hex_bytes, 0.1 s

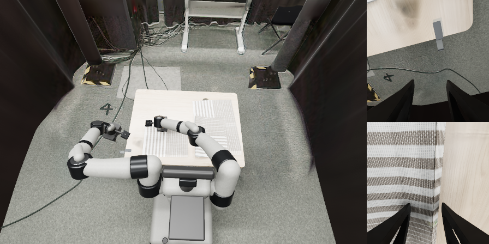R -112 1269 635, 1 98 17, 1 -17 98, 45. L -391 1161 511, 0 100 0, -30 0 -95, 46. Camera 1299, 2 88 47, 100 -2 0

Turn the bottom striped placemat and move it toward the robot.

7EC80F7DC7F17F97FF7D18008008008008008007C9
